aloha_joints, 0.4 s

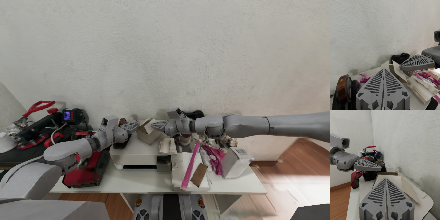R joints 3 -65 -103 -132 69 -6 -8, 335 107 302, 43 82 -37, 89 -46 -1, 0. L joints 107 27 -26 -146 -32 38 -24, 341 196 309, 83 -47 -30, -49 -87 0, 0. Base. Camera -116 25 703, 84 2 -54, 1 -100 -1
[1.865, 0.467, -0.451, -2.545, -0.554, 0.670, -0.414, 0.00, 0.055, -1.139, -1.792, -2.306, 1.203, -0.111, -0.142, 0.00, 0.000, 0.000, 0.000]

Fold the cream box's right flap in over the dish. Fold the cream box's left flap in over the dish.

[1.886, 0.457, -0.415, -2.561, -0.531, 0.657, -0.392, 0.00, 0.043, -1.100, -1.792, -2.275, 1.203, -0.109, -0.153, 0.00, 0.000, 0.000, 0.000]
